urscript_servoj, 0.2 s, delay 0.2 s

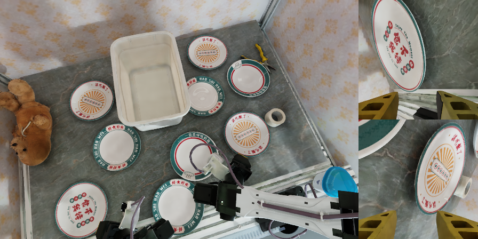R joints 64 91 45 -63 43 27, 176 -198 65, 51 -51 -69, 49 -49 72, 39. L joints -71 82 34 -77 -34 -49, 108 264 67, 41 61 -68, -39 -55 -73, 36. Camera 177 13 753, 29 -9 -95, -29 -96 0
servoj([1.1183, 1.5812, 0.7800, -1.1053, 0.7534, 0.4711]) # right
rq_move(150) # right
servoj([-1.2351, 1.4274, 0.5909, -1.3398, -0.5876, -0.8466]) # left
rq_move(157) # left

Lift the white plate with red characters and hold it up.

servoj([1.1186, 1.5837, 0.7808, -1.1173, 0.7698, 0.4732]) # right
rq_move(152) # right
servoj([-1.2369, 1.4292, 0.5911, -1.3398, -0.5876, -0.8474]) # left
rq_move(159) # left
